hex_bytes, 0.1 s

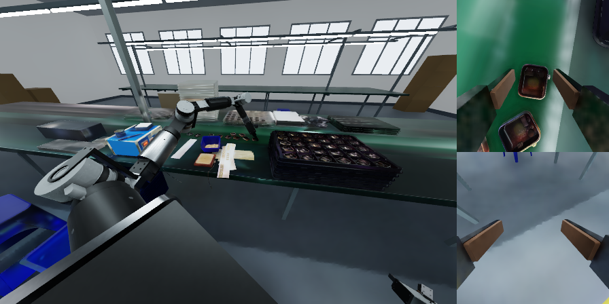R 754 780 146, 46 65 61, 78 2 -62, 74. L 197 414 827, 53 85 3, 6 0 -100, 50. Base. Head 40 33. Camera 437, 0 55 84, 100 0 0

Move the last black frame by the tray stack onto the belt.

8008008008008008000008418047647FA7F77FF59C800800800800800
